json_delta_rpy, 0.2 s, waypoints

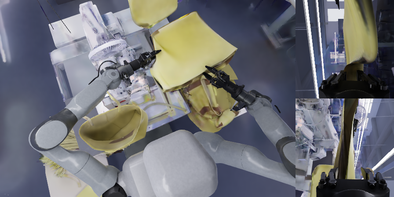R 325 -392 844, 89 45 -4, 5 0 100, 60. L 508 -221 840, 16 -99 -6, 0 6 -100, 25. Camera 120 9 1594, 24 -10 -97, -39 -92 0

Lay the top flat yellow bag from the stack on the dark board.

{"right": {"position": {"x": -8.8, "y": -5.1, "z": 1.8}, "rotation": {"roll": -0.2, "pitch": -0.2, "yaw": -0.3}}, "left": {"position": {"x": 0.0, "y": 0.0, "z": -0.1}, "rotation": {"roll": 0.0, "pitch": -0.1, "yaw": 0.1}, "grip": 0.00}}
